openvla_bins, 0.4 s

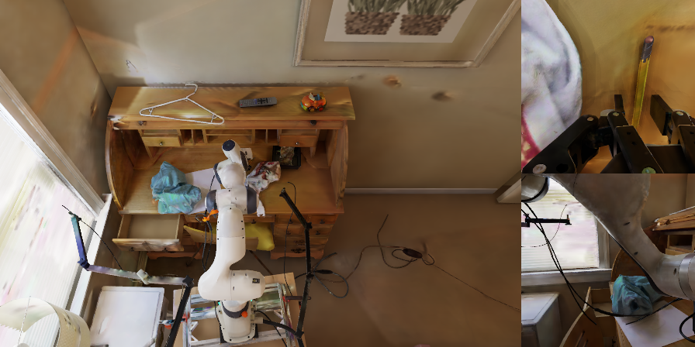R -95 -35 2016, 21 32 92, -81 -48 35, 28. Camera 1838, 1 -56 -83

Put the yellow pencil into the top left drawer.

128 128 129 129 128 127 87
